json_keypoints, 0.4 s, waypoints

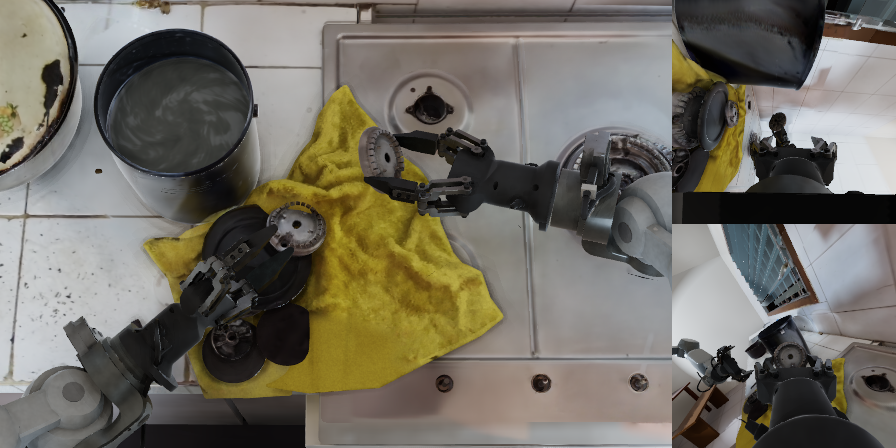R 536 -68 147, 26 95 -17, 83 -31 -46, 75. L 433 38 177, 65 -75 12, -2 15 99, 89. Camera 125 -22 1222, 30 0 -95, 1 -100 0
{"right": {"points": [505.0, -182.3, 167.3, 497.0, -53.6, 168.4, 575.6, -83.1, 125.0]}, "left": {"points": [355.3, 128.9, 162.4, 431.6, 46.4, 231.0, 433.9, 30.6, 123.6]}}

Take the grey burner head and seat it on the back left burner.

{"right": {"points": [539.1, -188.6, 170.3, 555.1, -75.0, 126.1, 598.0, -100.9, 107.4]}, "left": {"points": [351.5, 133.1, 161.0, 427.9, 50.2, 229.2, 429.6, 34.7, 121.4]}}
